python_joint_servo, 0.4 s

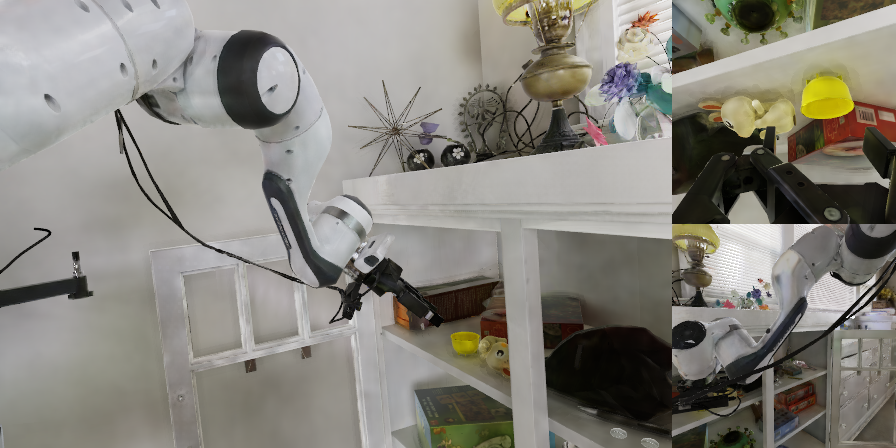R joints 20 59 13 -76 -81 130 118, 755 280 -300, 61 -40 -68, 56 83 2, 72. Camera 114 -416 -23, 52 85 -7, 85 -52 -9
arm.servo_j([0.343, 1.025, 0.226, -1.322, -1.409, 2.271, 2.066])
arm.gripper.move(0.072)

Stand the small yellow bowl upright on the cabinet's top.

arm.servo_j([0.356, 1.108, 0.212, -1.204, -1.417, 2.257, 2.027])
